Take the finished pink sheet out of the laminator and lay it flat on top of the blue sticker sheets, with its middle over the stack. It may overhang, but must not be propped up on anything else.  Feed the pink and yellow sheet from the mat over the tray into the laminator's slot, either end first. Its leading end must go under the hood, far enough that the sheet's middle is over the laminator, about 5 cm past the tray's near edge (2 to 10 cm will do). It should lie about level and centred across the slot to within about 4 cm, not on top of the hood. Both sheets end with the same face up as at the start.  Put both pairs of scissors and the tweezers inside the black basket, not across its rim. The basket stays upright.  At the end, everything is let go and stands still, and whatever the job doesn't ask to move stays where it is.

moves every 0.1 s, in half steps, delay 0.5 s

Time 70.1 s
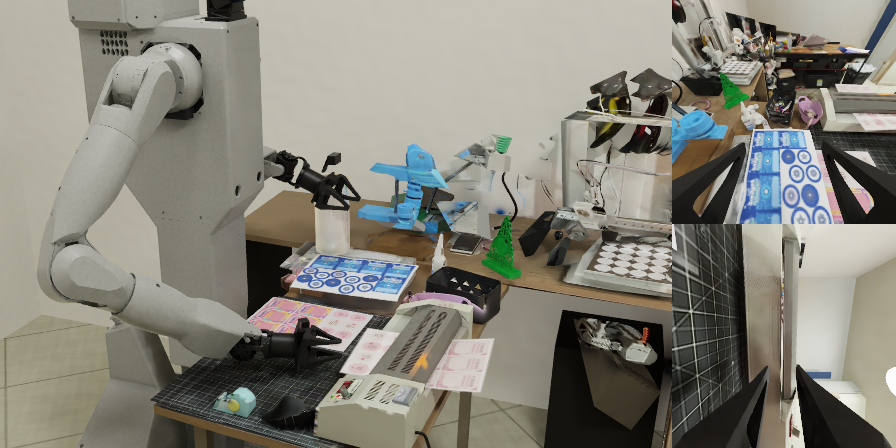C520 R507718639599500489500400500031e371659606 L516671748586537466464499407089e364651799

R550496496
R554492494
R548490496
R532494495
R520496495
R512496496500498498469e502506508
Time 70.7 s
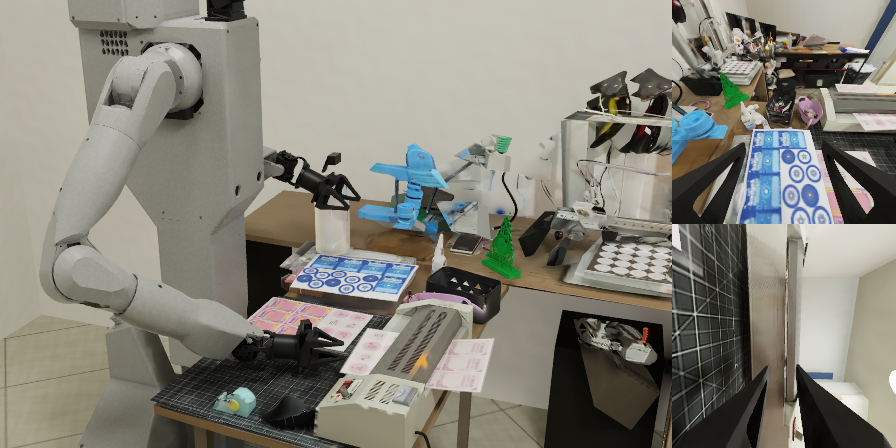C520 R509720639599502489502400500031e372660606 L516671748586537466464499407089e364651799

R508498496500498498469e498506508
R504498498500500498483
hold
hold
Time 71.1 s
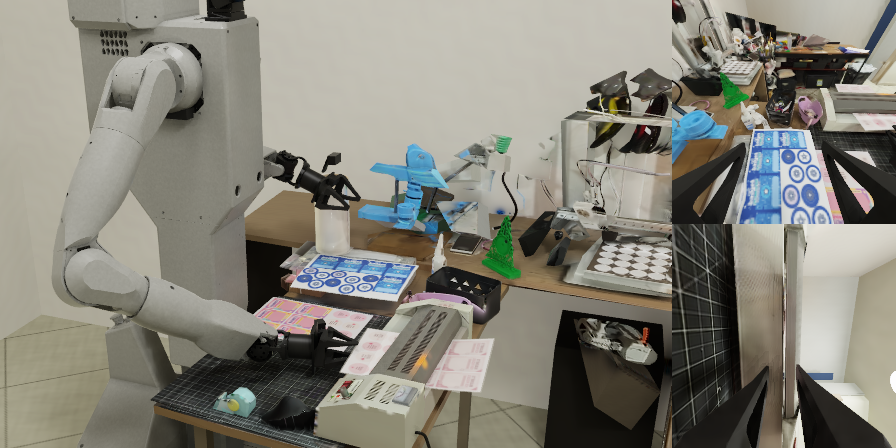C520 R517719639599501489501400500031e377662608 L516671748586537466464499407089e364651799

hold
hold
hold
hold
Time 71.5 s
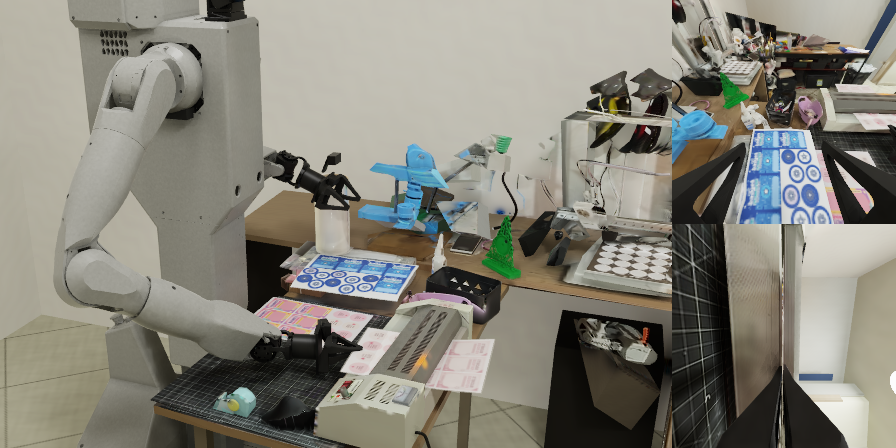C520 R518718638599500490500400500002e378663608 L516671748586537466464499407089e364651799

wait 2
R484500503
R468498509
R433502519
R409502524
R393504530
R387504533
R387502533e419472513
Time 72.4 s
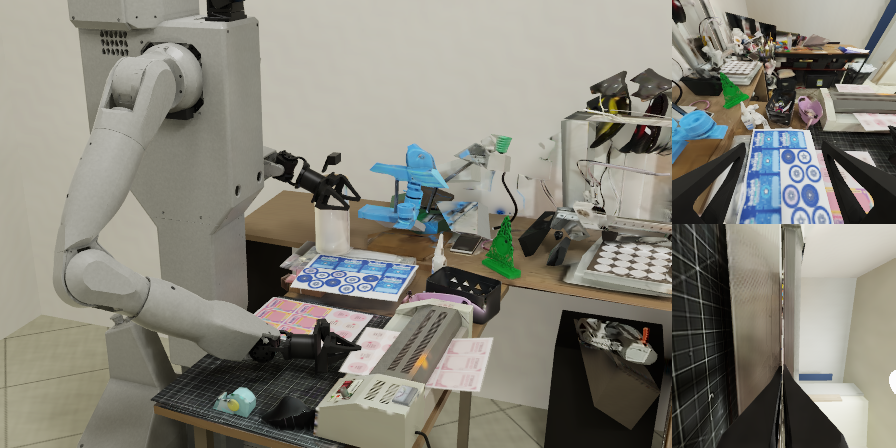C520 R517719639599500490499400500002e376662609 L516671748586537466464499407089e364651799

R387502531e417472519
R381504531e415468521
R372504539e417464521
R368506541
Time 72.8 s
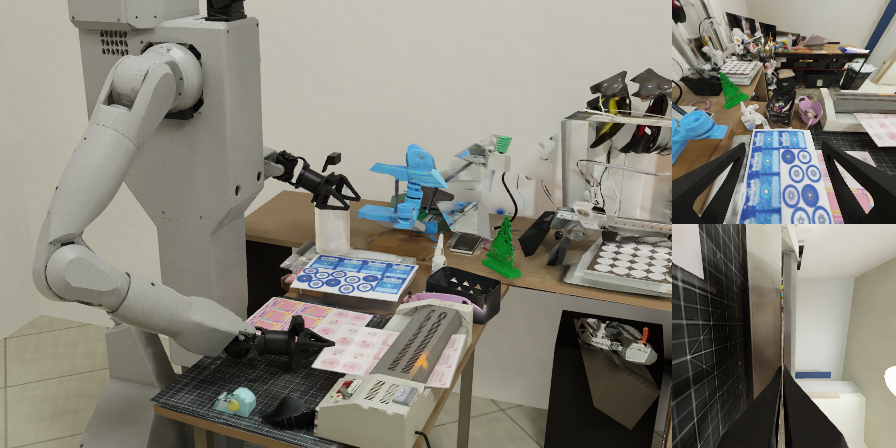C520 R501718644599499490499400500002e366659608 L516671748586537466464499407089e364651799

R368506539
R416476541500490504499e444456502
R464450545500478504499e465454481
R512428549502468498499
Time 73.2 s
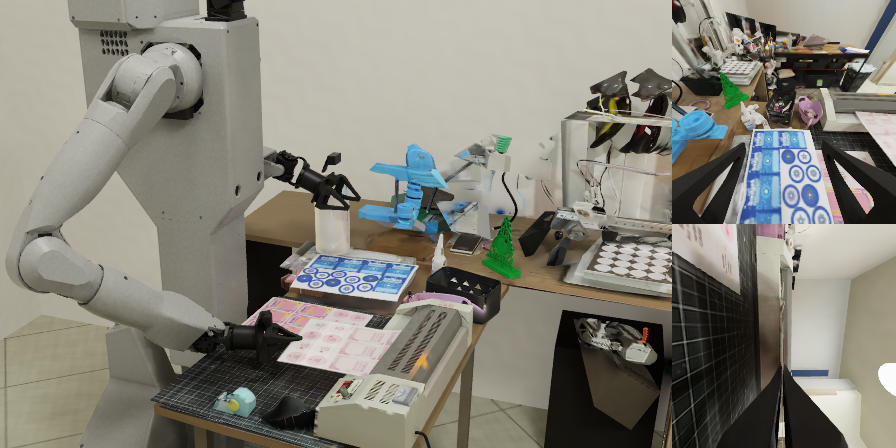C520 R482718649599498490498400500002e353653610 L516671748586537466464499407089e364651799

R542432548500460498499
R578450549498454498499
R602462552498450496499
R602476558498450496499
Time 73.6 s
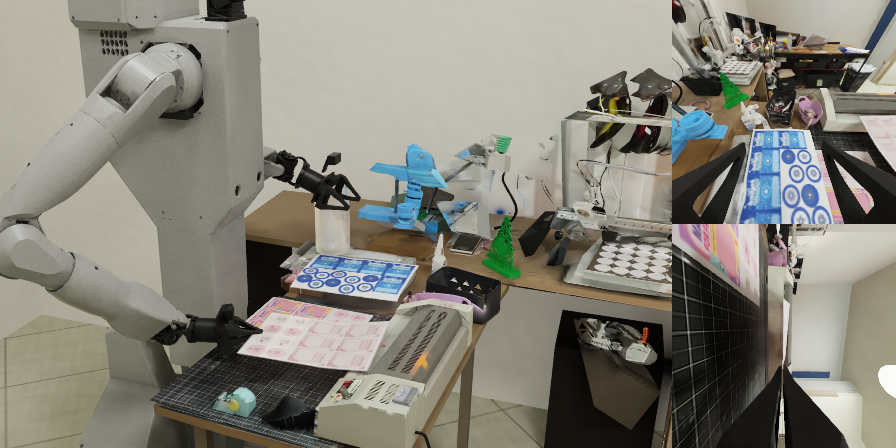C520 R461717659600501495501400500002e341646611 L516671748586537466464499407089e364651799

R572482545498464494499
R564488551500462496499e550534500
R545492534500474498499e534524503
R534498555500468498499
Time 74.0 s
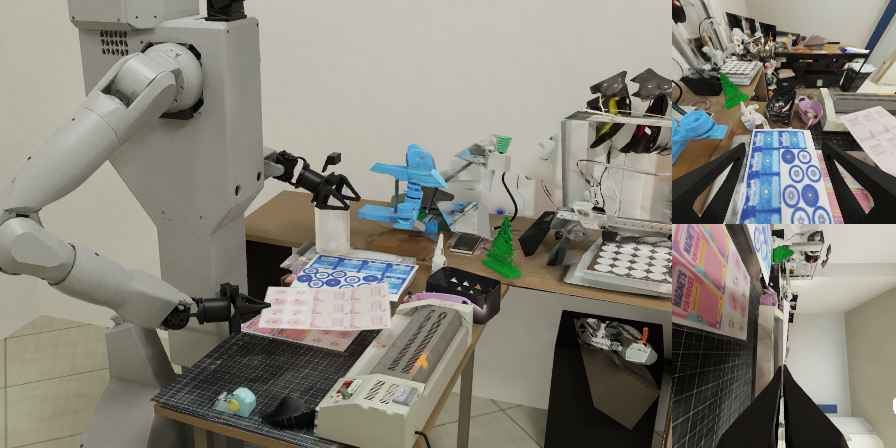C520 R468707670597502522502400499002e345642603 L516671748586537466464499407089e364651799

R527504579500456498499
R528510597498446500499
R536500596500448496499
R534506587500454494499
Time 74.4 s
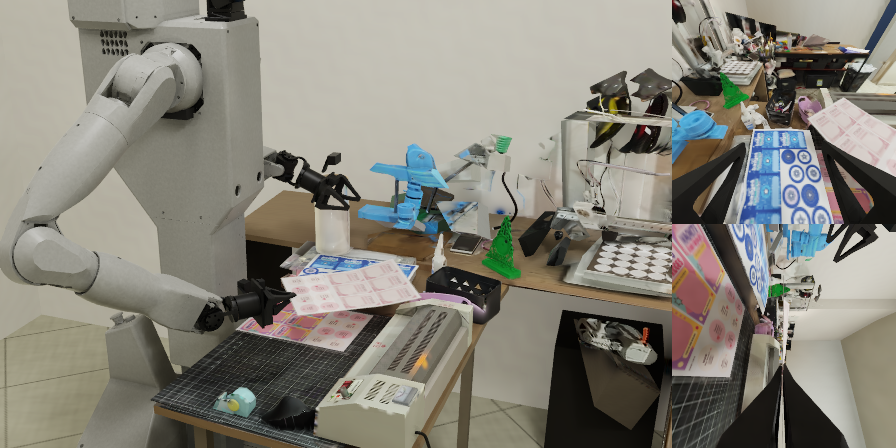C520 R480704679588500547500400499002e356647601 L516671748586537466464499407089e364651799

R531518581500462496499
R529536563500476498499
R528546549500486498499
R521546529
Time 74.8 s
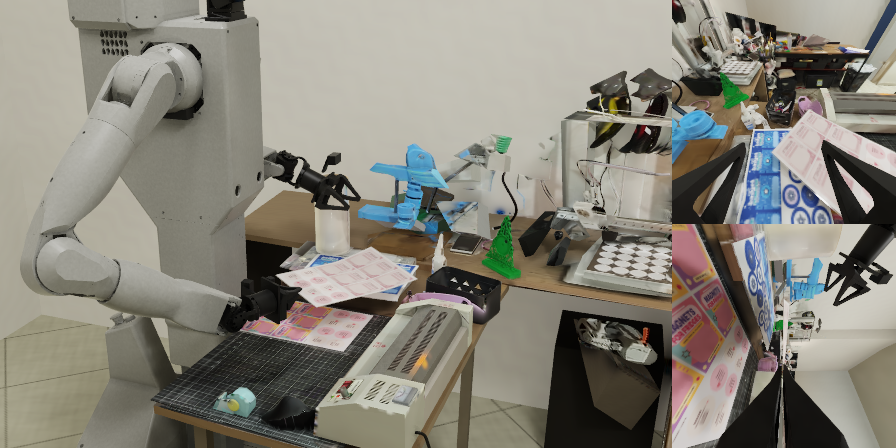C520 R482707696568501573502400500002e366654603 L516671748586537466464499407089e364651799

R513536517
R508520506
R508514498
R506504496
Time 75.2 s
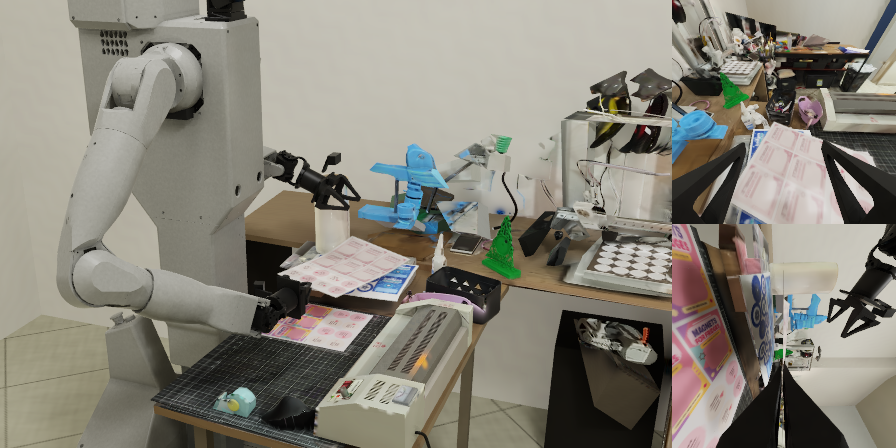C520 R487712711550500587500400500002e379663608 L516671748586537466464499407089e364651799

R504500496
R504496498
R504496498
R504498498
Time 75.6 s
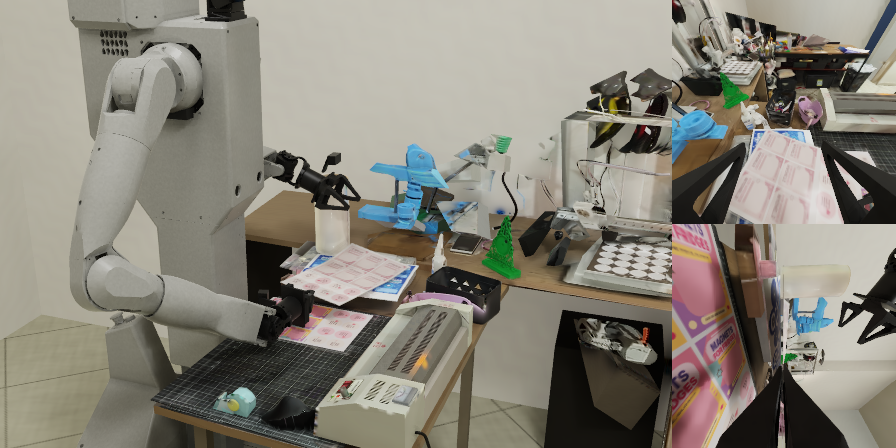C520 R488719715548499588500400499002e383667613 L516671748586537466464499407089e364651799

R504498498
hold
hold
hold
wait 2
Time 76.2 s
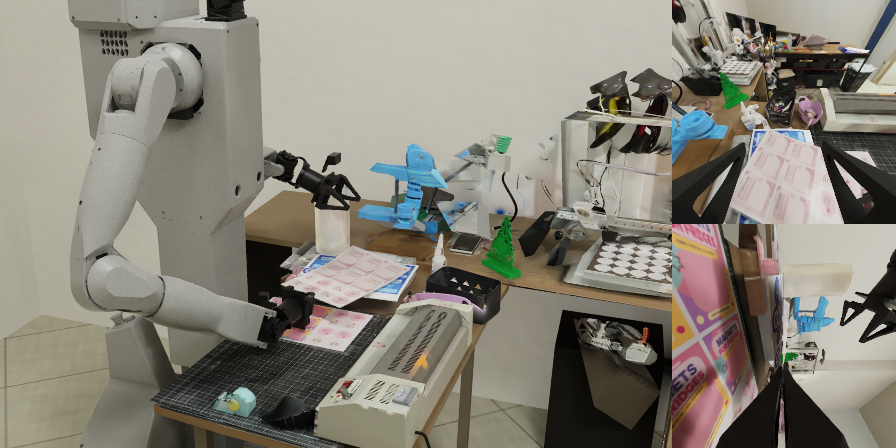C520 R488720714548500587500400500002e383667613 L516671748586537466464499407089e364651799

R498500500500500500529
R498500500500500500529
R500500500500500500521
hold
hold
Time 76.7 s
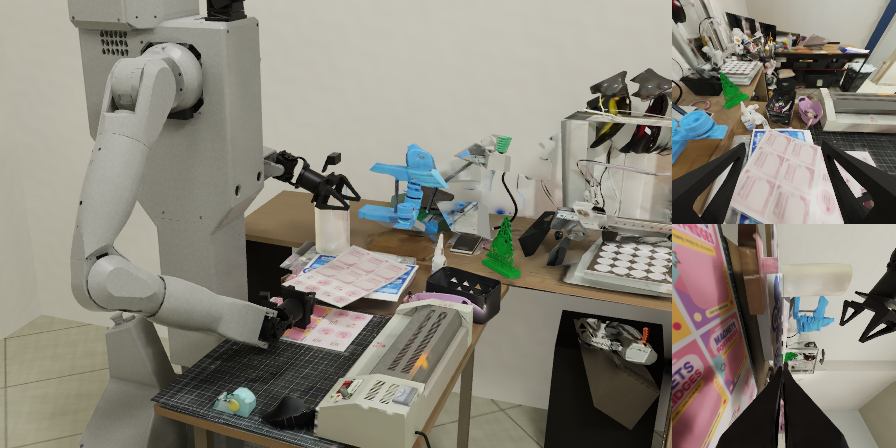C520 R489720714548500588500400500002e384667613 L516671748586537466464499407089e364651799

hold
hold
R498500490
R497500480
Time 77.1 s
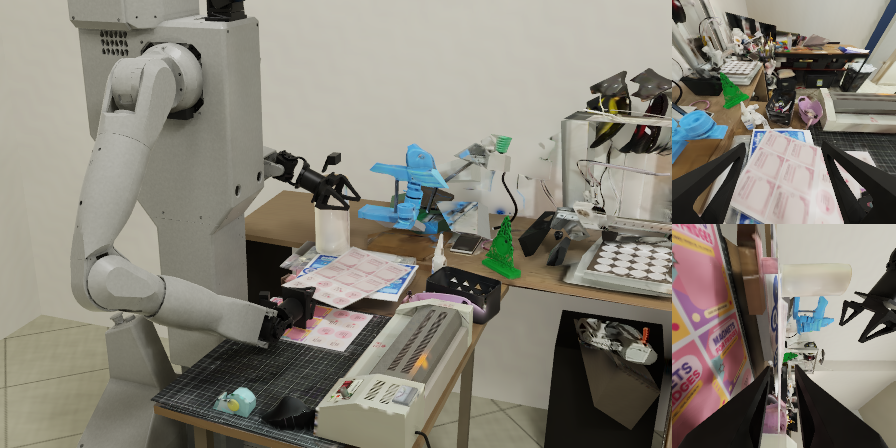C520 R489720714548500588500400500029e384667613 L516671748586537466464499407089e364651799

R492500460
R488502441
R490506440492508508500
R492512448483514515500
R489512466477522523500
R481518479471528529500
R479516485469530531500
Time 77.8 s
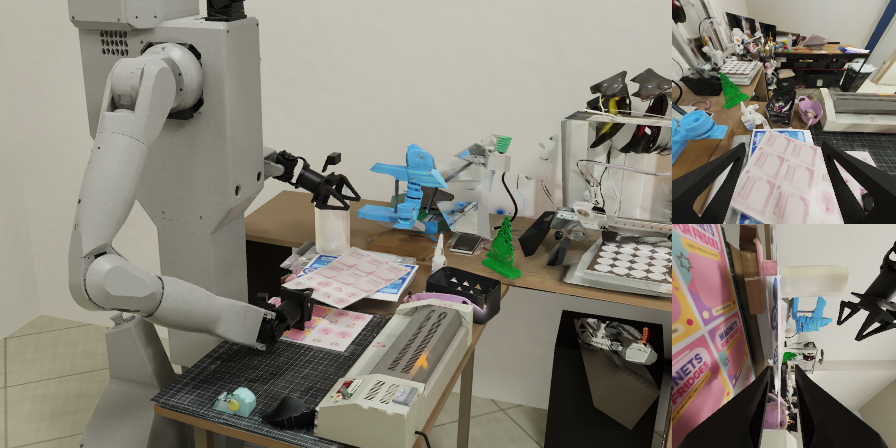C520 R487719711548499588499400499029e382666611 L516671748586537466464499407089e364651799

R481514487469530531500
R487512483471530529500
R493508482471530527500
R493508486475524525500
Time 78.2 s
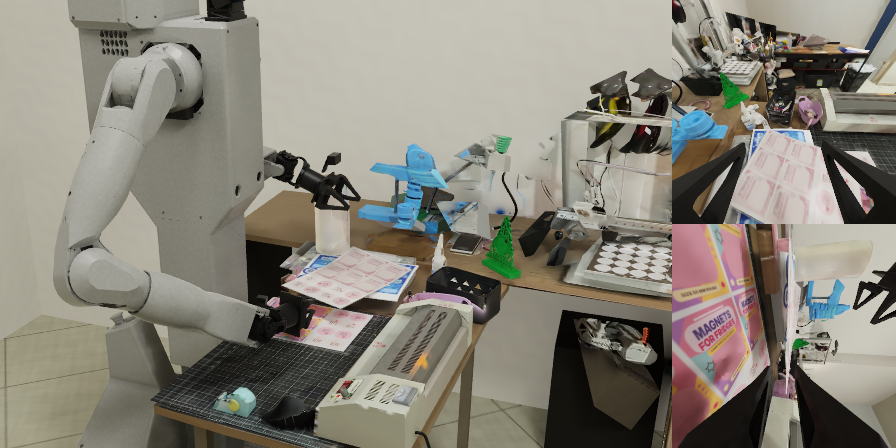C520 R488722700557517580512402513029e377660605 L516671748586537466464499407089e364651799

R494504490481520519500
R498502494488514512500
R500500498492510508500
R498500500496504504500
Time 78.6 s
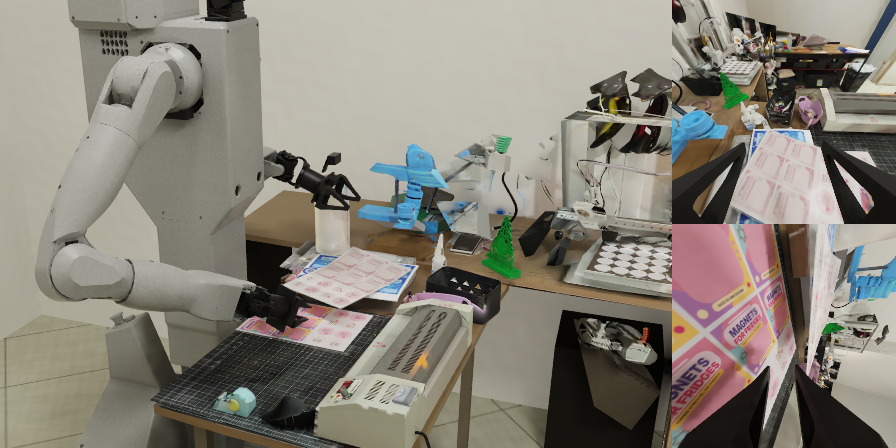C520 R485726697565548559537412530029e370658605 L516671748586537466464499407089e364651799

hold
hold
hold
R498506500
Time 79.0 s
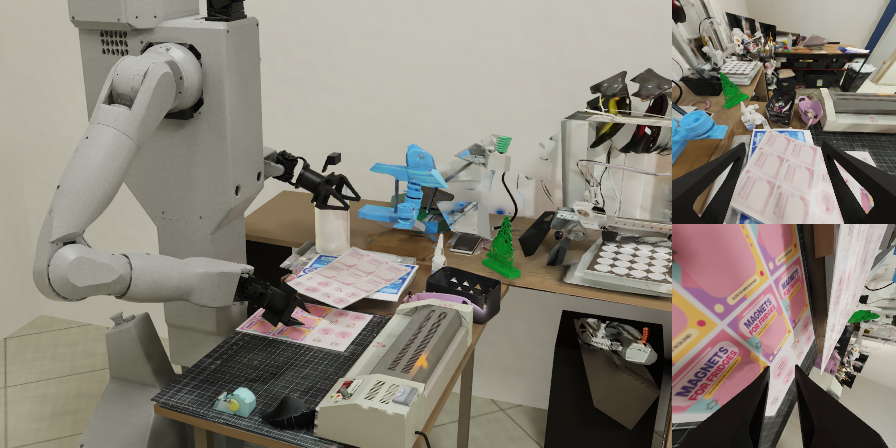C520 R484728694564563544552422535029e369658606 L516671748586537466464499407089e364651799

R500510500
R500520500
R500528500
R494528492500504500500
R487526485
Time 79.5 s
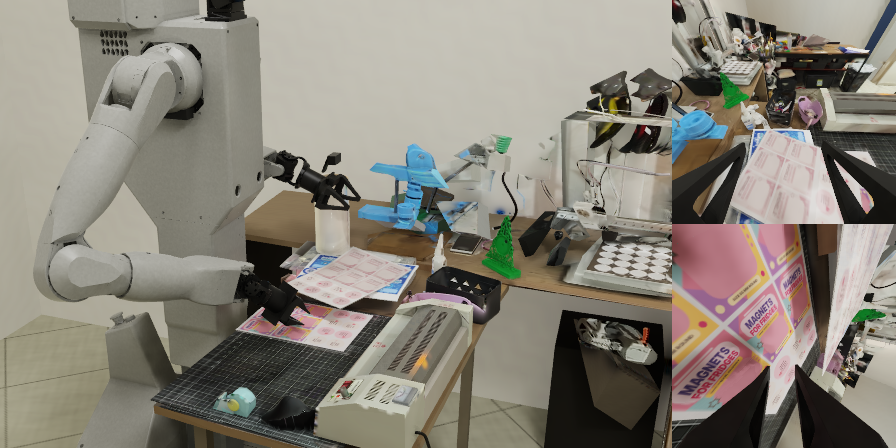C520 R484728694564564543554424536029e369659607 L516671748586537466464499407089e364651799

R469516465500508500500
R454512444500510502500
R441514430498512506500
R441514428498512506500
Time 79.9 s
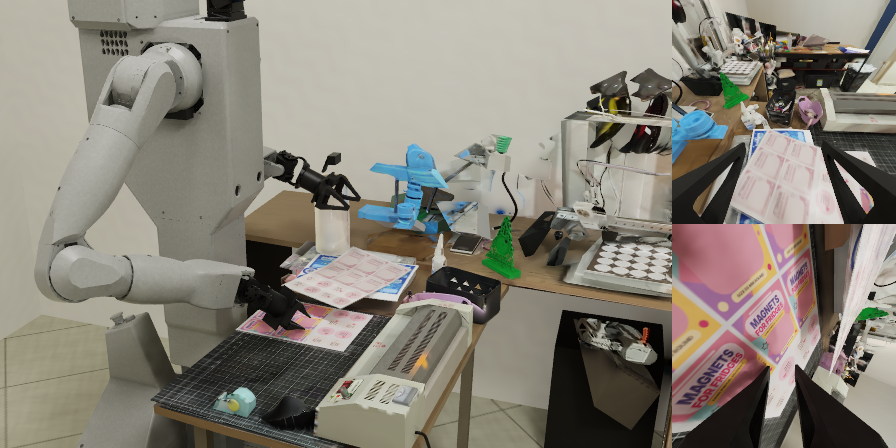C520 R485731693564564542553423535029e368659607 L516671748586537466464499407089e364651799

R443514430498512506500
R441516432498512506500
R439516429496512506500
R439514429496512506500
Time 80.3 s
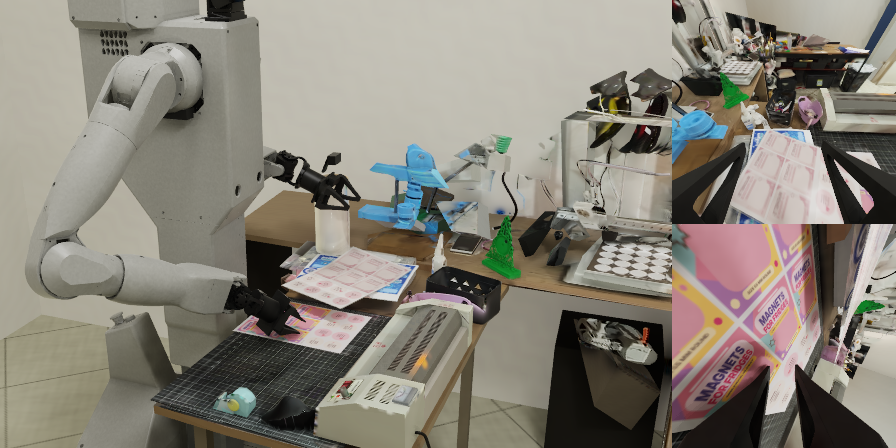C520 R481732688568561540553421531029e364655605 L516671748586537466464499407089e364651799

R437516429498512506500
R439516429498512506500
R439516431498510506500
R439516429496510508500
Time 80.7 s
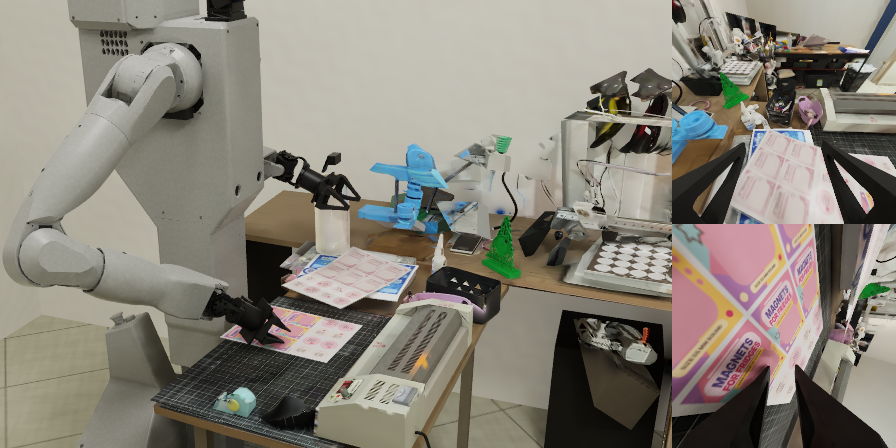C520 R472732676571561535555421526029e357646599 L516671748586537466464499407089e364651799

R445516436496510508500
R450516444498510506500e483460485
R461516462498508506500e484474493
R467518475498504508500
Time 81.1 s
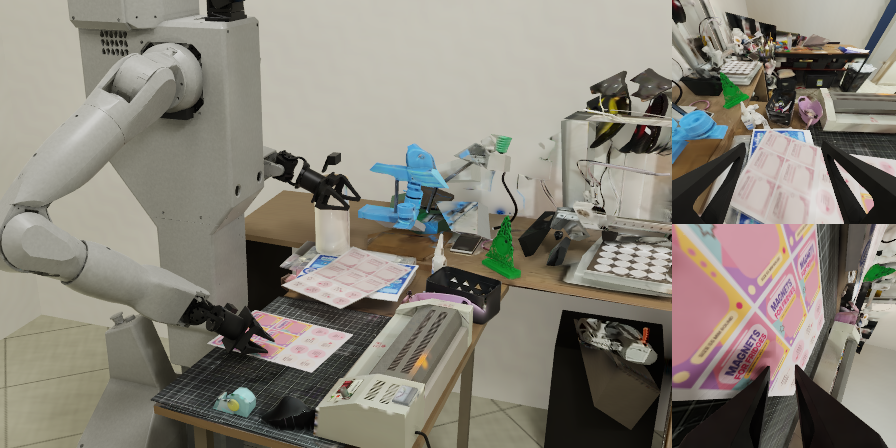C520 R463732664574561529557420522029e352636593 L516671748586537466464499407089e364651799

R477516485498502508500
R482516489498502506500
R484516491498502506500
R486514493500502506500
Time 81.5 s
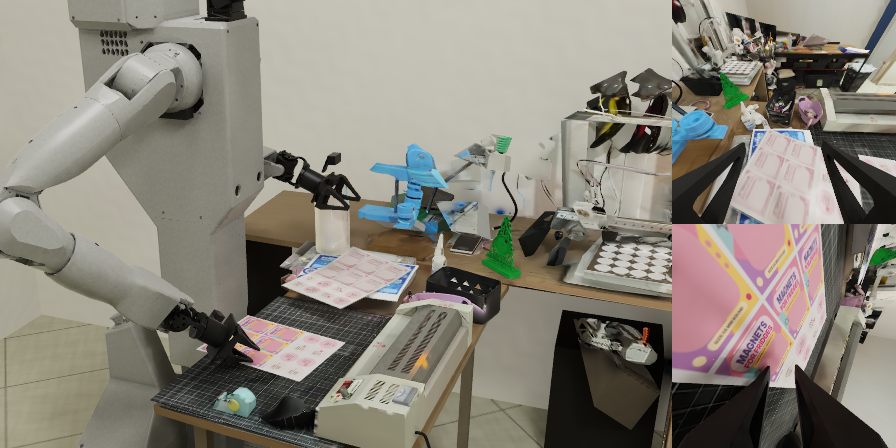C520 R457732653576561525558421519029e350628589 L516671748586537466464499407089e364651799

R486514491498502506500
R486516493498502506500
R488514494498502506500
R486514493498502506500
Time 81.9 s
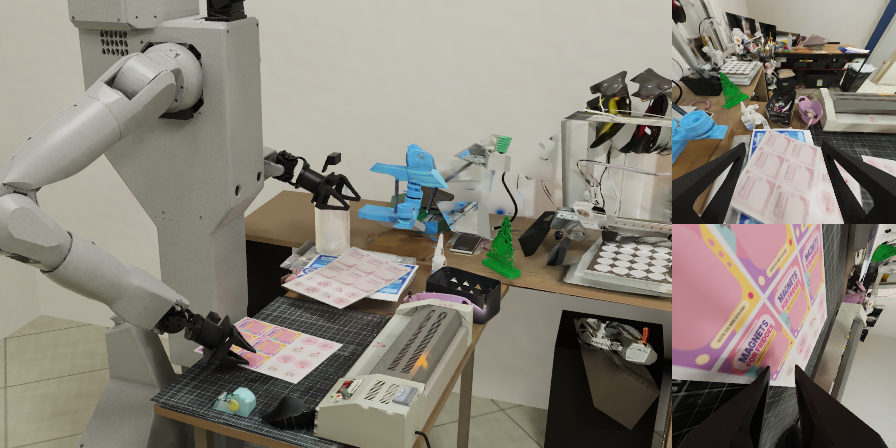C520 R455732652576561524558421518029e349626588 L516671748586537466464499407089e364651799

R488500496498502506500
R488488498498502506500
R478466507500502502500
R473446515502502494500
R439460532505506486500
R445486524504504488500
R415508533504508488500
R400502544507510478500
R380502551507514476500
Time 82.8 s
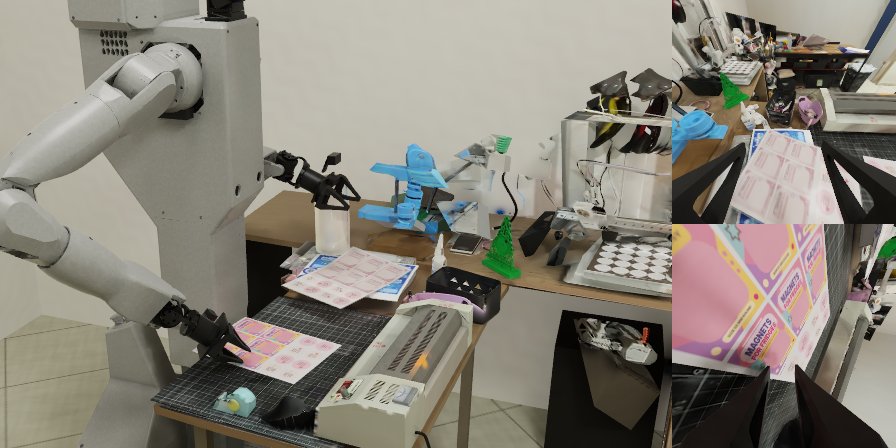C520 R451729652574563521561423518029e348623587 L516671748586537466464499407089e364651799

R364512559509514482500
R372508553509514478500
R408508540507512478500e462524549
R439514528505512482500e474530545
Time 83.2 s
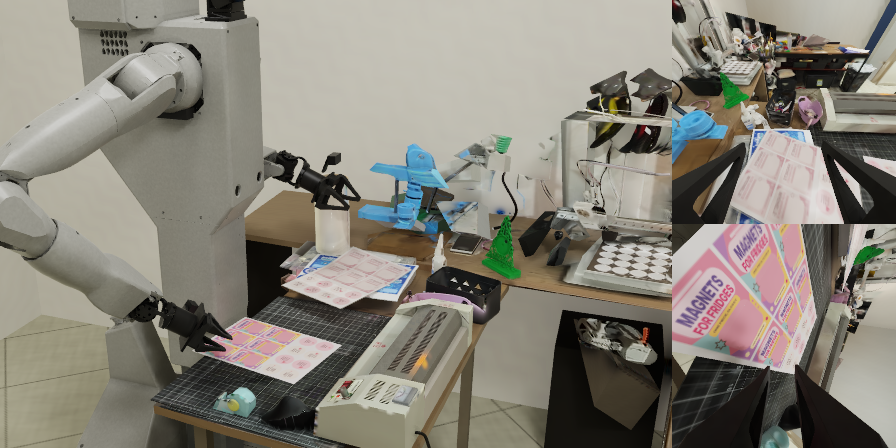C520 R440724656583553519551415513029e343619588 L516671748586537466464499407089e364651799

R488518510505512482500
R524518493503512478500
R524520497503510482500
R522518503505510482500
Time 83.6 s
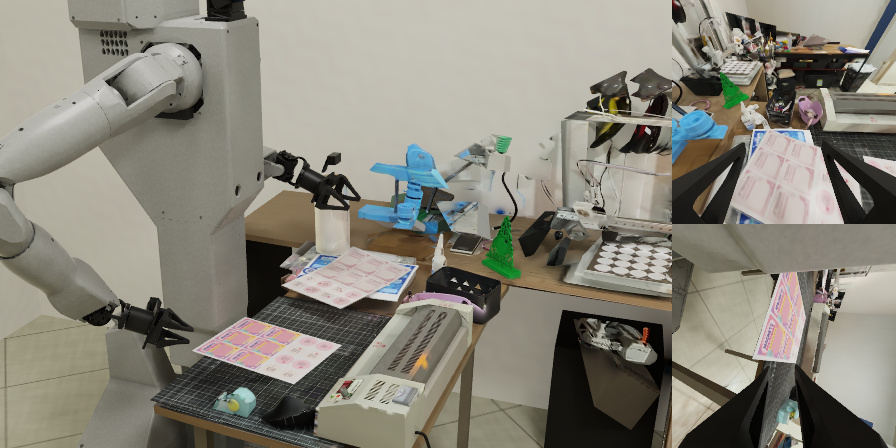C520 R415725666591538514538408504029e332620598 L516671748586537466464499407089e364651799

R520518501505510482500
R518520501505512482500
R500518512507510486500e428520647
R489518522508510488500e431516663
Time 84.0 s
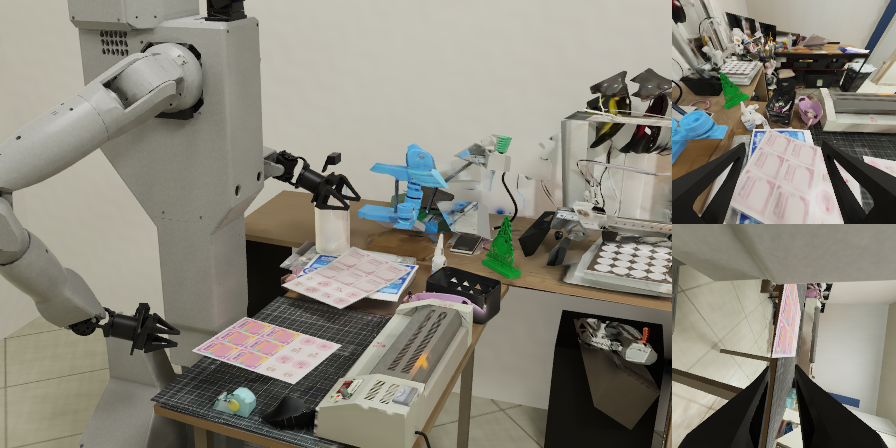C520 R410729668596527508527404500029e328626607 L516671748586537466464499407089e364651799

R491514516506510490500e446514644
R498510506504508492500e461512623
R498506504502506494500e477508579
R498502506
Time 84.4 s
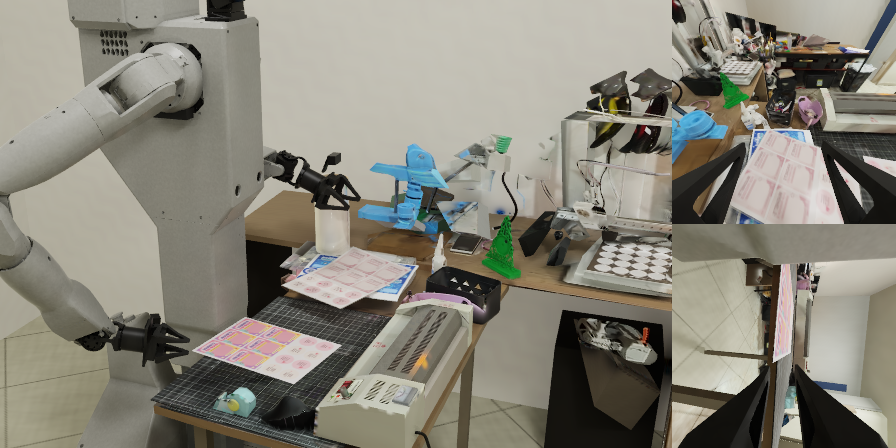C520 R416732665599516503516401498029e322632621 L516671748586537466464499407089e364651799

R498498512e500500506
hold
R504496496
R504498498
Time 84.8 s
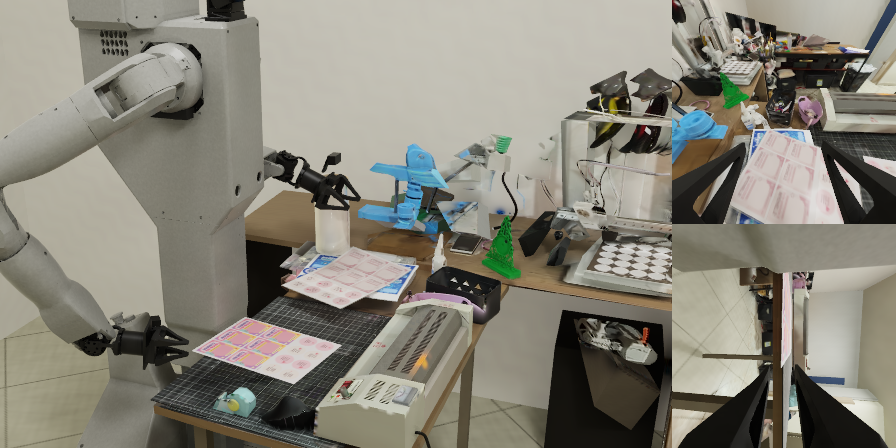C520 R415735666599511499511401494029e314634640 L516671748586537466464499407089e364651799

Re502500492
Re502500490
Re502500490
R508498500
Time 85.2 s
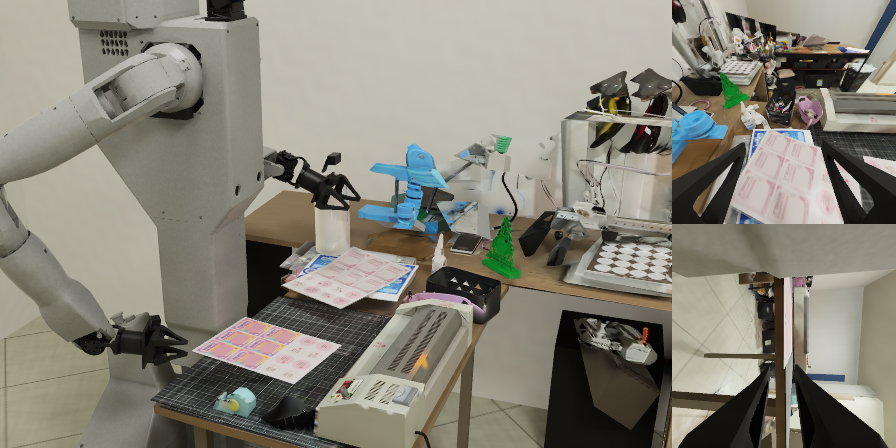C520 R414735668599511498511401493029e312635646 L516671748586537466464499407089e364651799

R516498501
R532500497
R546498498e519518479
R550496498e521520475
R546496498
R532498489
R520500495
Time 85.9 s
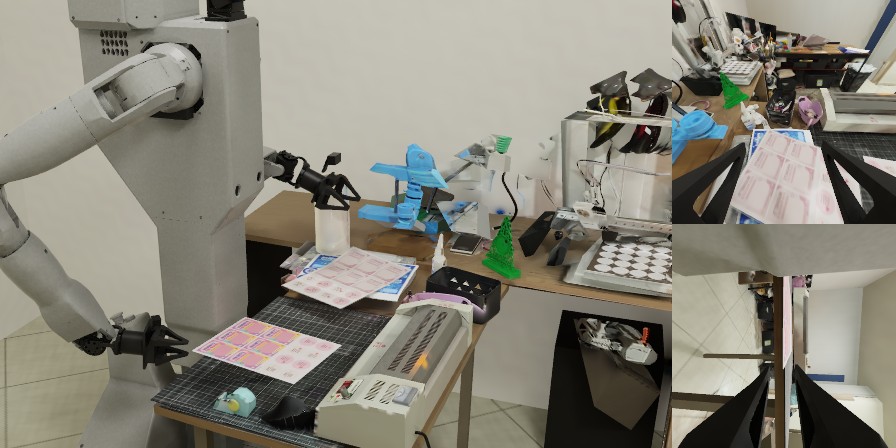C520 R415735668599511499511401493029e313635645 L516671748586537466464499407089e364651799

R510500496500502500471
R504500498500502502471e504502488
R504500498500502502485e505500486
R504502498
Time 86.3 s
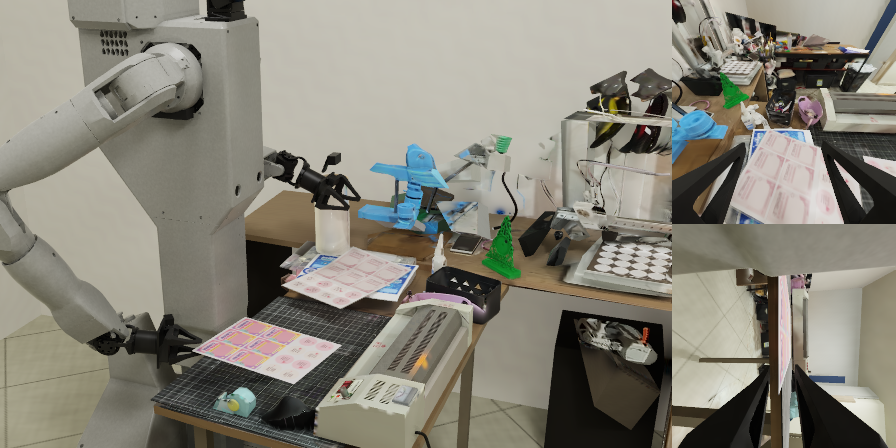C520 R423735669599510499510401493029e316638643 L516671748586537466464499407089e364651799

R504502496
hold
hold
hold
